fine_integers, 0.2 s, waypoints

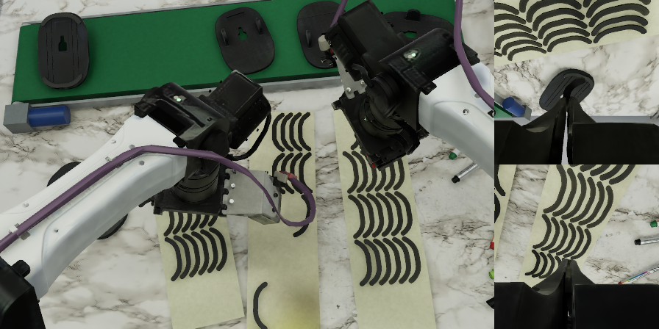R 320 -96 112, 21 9 -97, 47 -88 2, 0. L 261 186 107, 4 17 -98, -100 5 -3, 4. Camera 4 0 852, 38 10 -92, 4 -99 -9
32025,-9553,11164,-29916,-7440,-3491,0,26110,18646,10705,-20642,21668,1429,448

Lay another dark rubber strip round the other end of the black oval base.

32410,-9311,13934,-29576,-6761,-4903,0,27608,23247,10782,-22733,18330,804,0
